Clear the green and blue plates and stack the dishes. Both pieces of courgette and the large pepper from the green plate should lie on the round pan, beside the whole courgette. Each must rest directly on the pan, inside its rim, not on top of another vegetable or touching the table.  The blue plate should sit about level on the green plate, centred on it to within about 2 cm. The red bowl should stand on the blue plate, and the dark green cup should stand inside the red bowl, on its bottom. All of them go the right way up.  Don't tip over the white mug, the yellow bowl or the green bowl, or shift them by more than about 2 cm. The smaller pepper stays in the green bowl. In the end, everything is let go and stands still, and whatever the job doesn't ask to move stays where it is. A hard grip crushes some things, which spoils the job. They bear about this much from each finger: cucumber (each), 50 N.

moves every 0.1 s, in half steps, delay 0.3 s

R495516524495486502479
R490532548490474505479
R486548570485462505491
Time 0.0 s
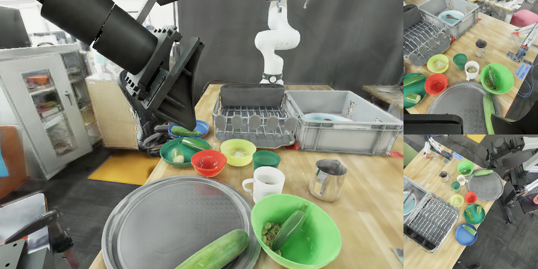C527 R490531325567566534544502410074

R484564580481456510508
R486556557484464509500
R484558558484462509500
R483556564482460508500
R482552557484464509500
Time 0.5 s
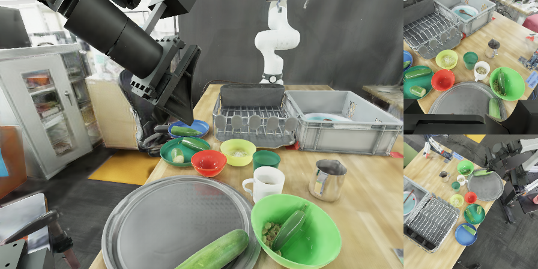C527 R489536334560569540558498418053

R482554562484462509500
R483550566484460507500
R485542559489466506500
R482550562486462508500
R483552566484458507500
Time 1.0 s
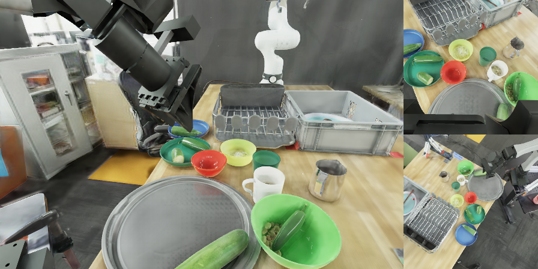C527 R487544344549575545573493432053

R483544560487464506500
R478552562486462508500
R479554565484460509500
R480548557486464508500
R475556559486462509500
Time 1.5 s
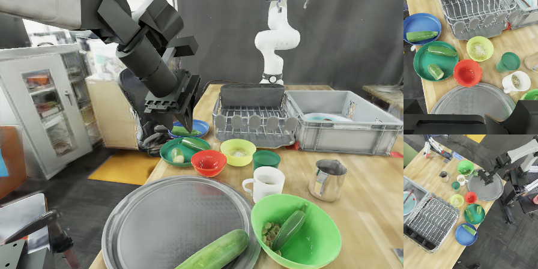C527 R485551355537580548586490450053

R475560563484458509500
R478550556486464508500
R473558558484460509500
R472560560483458510500
R478554556486464508500
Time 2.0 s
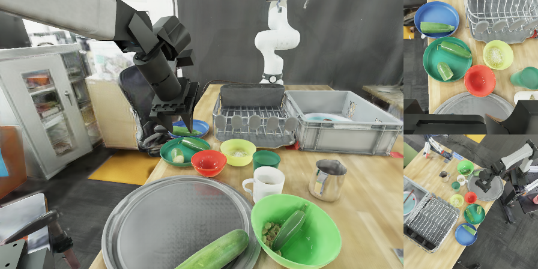C527 R483558367525584548595490470053

R472562555486462509500
R472562555484460509500
R475556553486464508500
R473556547486466508500
R474552539486468508500
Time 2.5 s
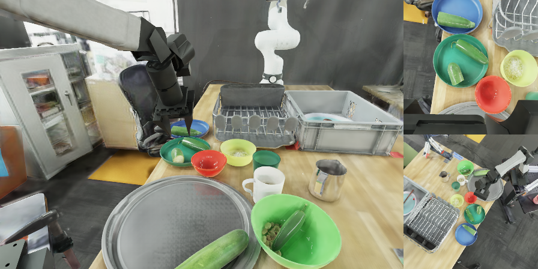C527 R481565378512589544599491491053

R478550539489472506500
R479548532489474506500
R479542522491480507500
R479540515493484508500
R480540513493484508500
